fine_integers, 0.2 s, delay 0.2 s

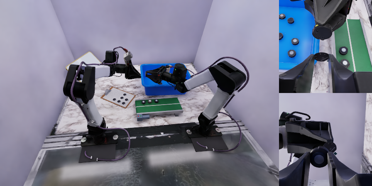R 302 -4 229, 56 83 4, -2 6 -100, 27. L 298 60 228, 0 -99 -11, -100 -1 7, 22. Camera -386 112 710, 73 -6 -68, -8 -100 0
30209,-425,22940,-14697,4957,-4325,2689,29820,5953,22816,13242,-12405,11042,2215

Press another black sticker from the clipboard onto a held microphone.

30002,-223,23110,-14498,4991,-4265,1490,29521,5516,24243,12777,-12792,11414,1190
